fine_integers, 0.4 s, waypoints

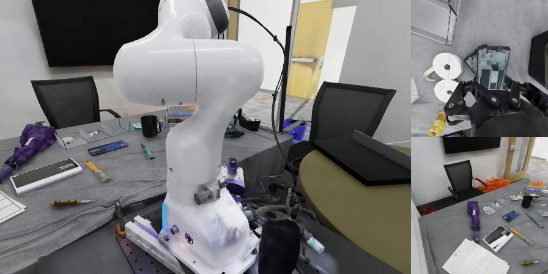R 462 -565 38, 1 -1 -100, -42 -91 0, 76. Camera -315 224 433, 72 -58 -38, -63 -78 0
46230,-56465,3758,30641,-6664,116,7603

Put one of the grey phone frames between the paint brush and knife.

46259,-53431,10874,31172,-3793,-2,5669
